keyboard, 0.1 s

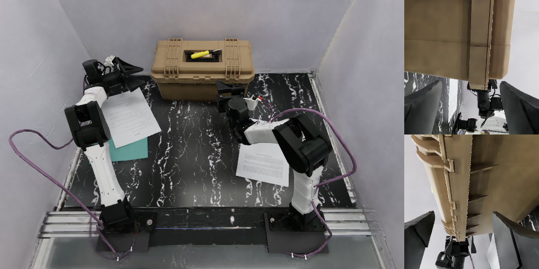R 63 677 613, -9 9 99, 6 99 -8, 71. L -282 679 705, 81 11 57, 12 -99 2, 70. Camera 846, -1 86 51, 100 2 0

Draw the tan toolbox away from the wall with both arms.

R> a2 L> w2 k1 l1
